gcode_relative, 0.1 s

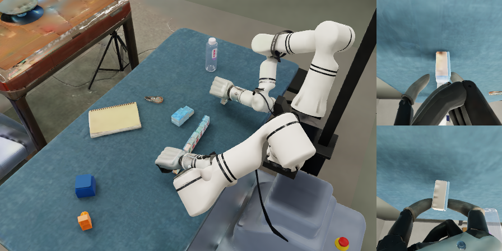R 356 -267 52, -6 -63 -78, 100 -3 -5, 17, tips 19 102 114, 11 122 136, -7 84 84, -21 82 75, -38 86 70. L 352 149 43, 2 -61 -79, 100 5 -1, 33, tips 20 91 122, 39 124 141, 37 80 84, 47 79 68, 61 80 57. Camera -64 765 1093, 34 -57 -75, -86 -50 -1

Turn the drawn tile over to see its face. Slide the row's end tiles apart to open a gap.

T1 G91 G1 X1.3 Y-0.2 Z-4.4 A-1.1 B1.0 C1.0 S0.0
T2 G91 G1 X0.8 Y0.1 Z4.4 A0.0 B0.0 C0.0 S40.3
